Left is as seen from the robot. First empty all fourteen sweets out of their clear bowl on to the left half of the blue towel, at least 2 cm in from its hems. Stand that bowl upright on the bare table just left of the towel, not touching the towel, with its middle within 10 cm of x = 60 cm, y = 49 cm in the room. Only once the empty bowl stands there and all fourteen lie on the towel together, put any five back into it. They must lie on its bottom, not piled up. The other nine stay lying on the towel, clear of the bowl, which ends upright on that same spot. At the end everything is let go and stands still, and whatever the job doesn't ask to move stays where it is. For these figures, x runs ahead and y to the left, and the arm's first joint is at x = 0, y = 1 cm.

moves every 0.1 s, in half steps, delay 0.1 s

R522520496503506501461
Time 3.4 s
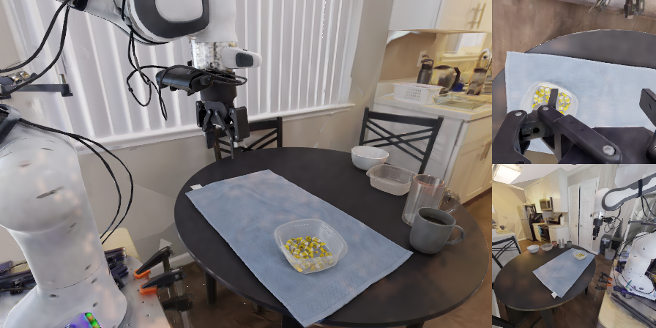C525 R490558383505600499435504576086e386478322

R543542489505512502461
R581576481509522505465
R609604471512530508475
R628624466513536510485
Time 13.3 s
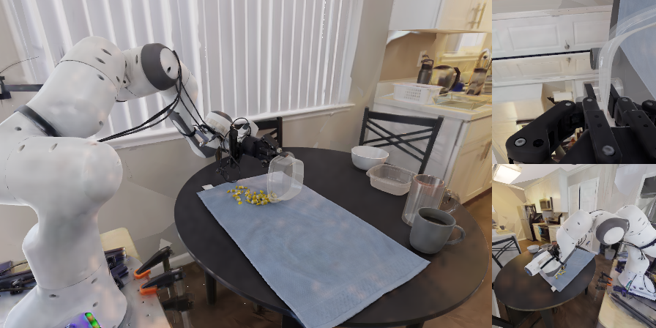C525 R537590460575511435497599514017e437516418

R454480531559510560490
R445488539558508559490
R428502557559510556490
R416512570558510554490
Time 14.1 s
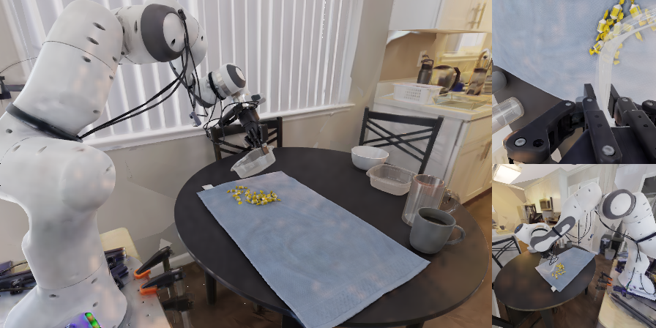C525 R517596481538584461451554569017e445498404

R389564594561512549490
R387578588560512547490
R388584580559512545490
R388586575556510544490
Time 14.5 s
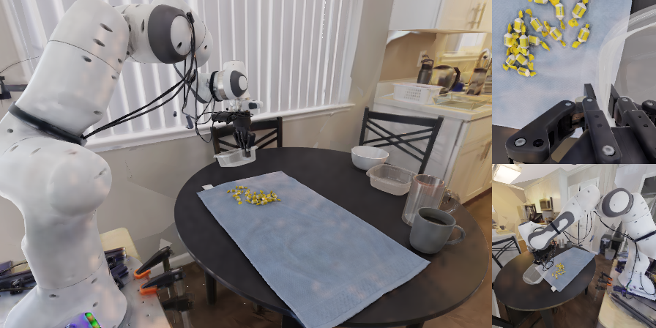C525 R501606499511599491447514584017e449498402

R407580559544508534490
R425574545534506525490
R447564528519504516490
R457556522513502512490
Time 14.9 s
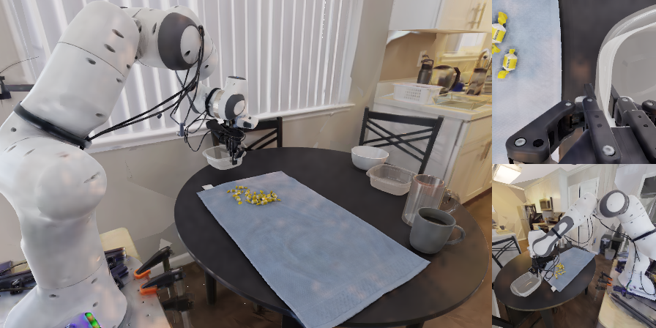C525 R487619511492598517452482586017e454500402

R468550513507500506490
R476548510
R484534502
R488520498
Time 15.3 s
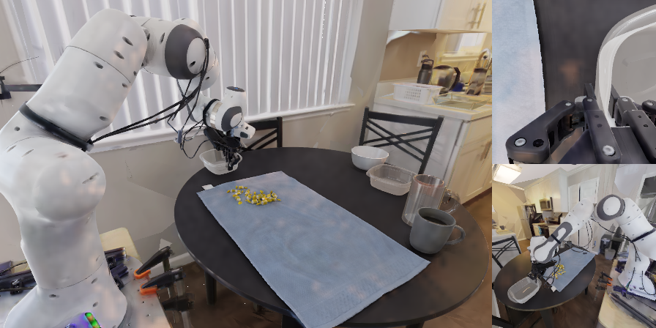C525 R483625514490597520453477585017e455503404

R493508499
R495500498
R494500496
R494500496
R494500496
R494500496
R496500495
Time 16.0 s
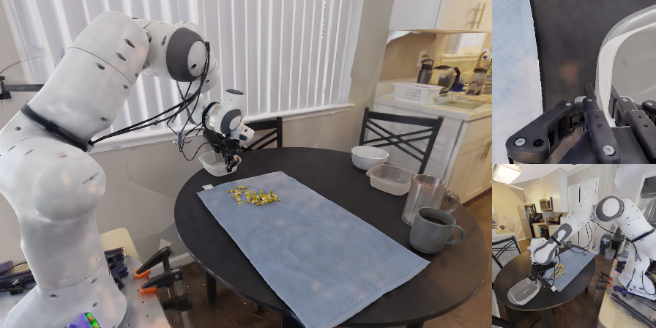C525 R482627514490597521453477585017e455505405

R500500494
R502500495
R504500494
R504500494
R504500494
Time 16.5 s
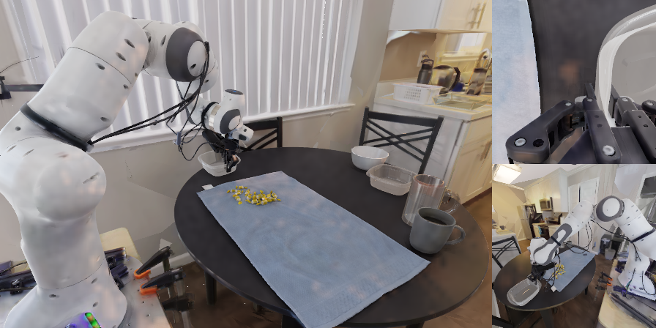C525 R482627514490597521453477585017e455505405

R502500495
R502500495
R500500496
R498500494
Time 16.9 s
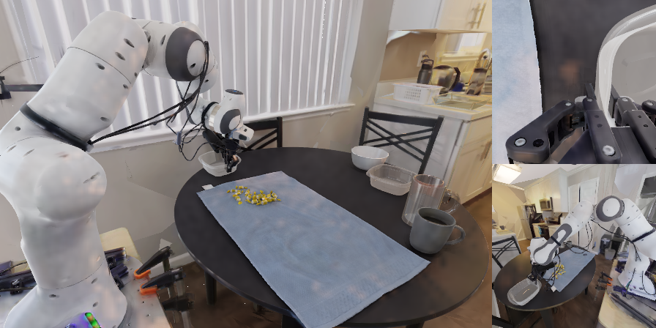C525 R482627514490597520453477585017e455504405

R498500494
R498500494
R498500494
R497500497
R497500497
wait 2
R497500499500500500514
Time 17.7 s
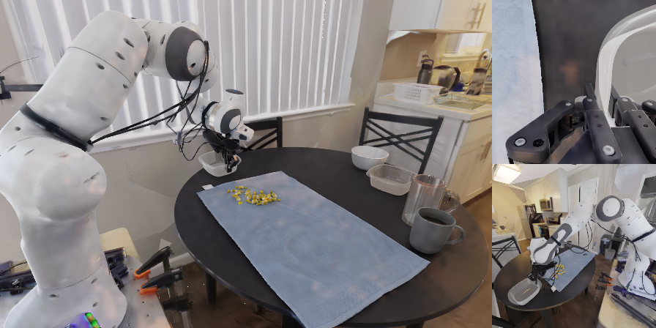C525 R482627513490598520453478585017e455504405

R497500499500500500514
R500474494500500500514
R505448491500500500506
R516414476
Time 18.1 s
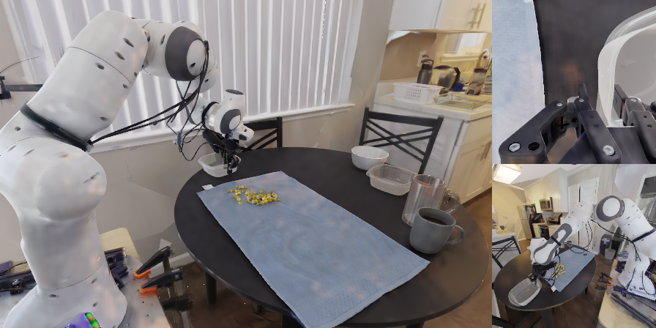C525 R482627513490598519452478585031e455503404

R526392462497498497500
R542380432493496494500
R553380406487494490500
R562384387484492487500
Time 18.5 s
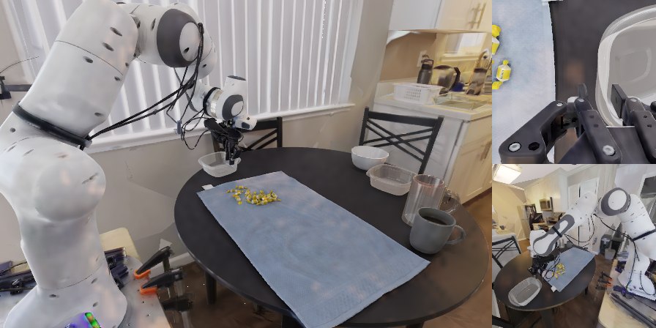C525 R486613508490598516452481586031e453496399

R567388378481490486500
R565396381481488484500
R562402387483488483500
R552420408486490486500
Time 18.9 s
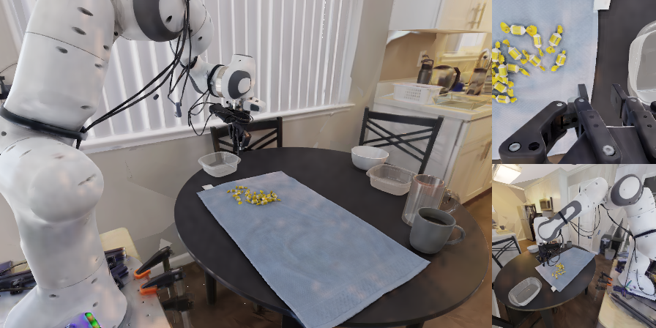C525 R495597491494600506448492585031e449486389

R542436427490492487500
R528462457494492490500
R517482478497494493500
R510494494500496494500
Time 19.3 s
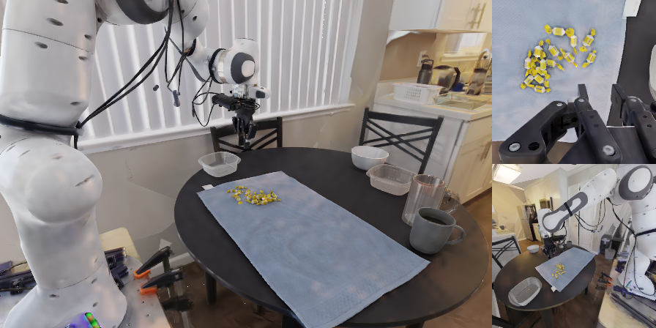C525 R500588481498600500446499584031e446480383

R512500502500496494500
R512500504501496493500
R513498506501496493500
R511496506
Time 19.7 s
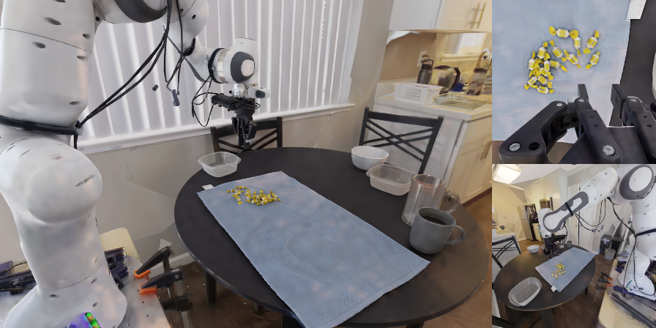C525 R500588479499600499445500583031e446480382

R508496510
R506496510
R506498509
R505500507
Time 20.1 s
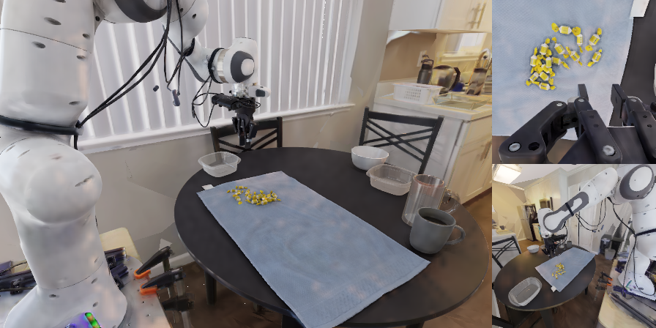C525 R501587480501600499444501583031e446480382

R501502504
hold
hold
hold
